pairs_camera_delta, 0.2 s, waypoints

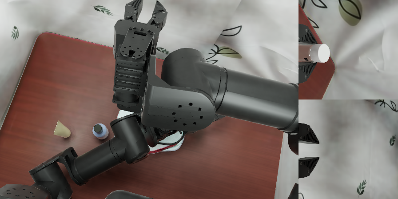R -2 -202 650, 16 -67 73, -98 -20 3, 29. L 239 6 963, 81 -37 46, 51 83 -23, 34. Camera 1018, 0 -27 -96

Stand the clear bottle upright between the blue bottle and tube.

R: position x=+0 y=+0 z=-1 rotation rx=+0.0 ry=-0.1 rz=+0.0 grip=+1 | L: position x=+0 y=-8 z=-28 rotation rx=+0.2 ry=+0.3 rz=-0.3 grip=-12
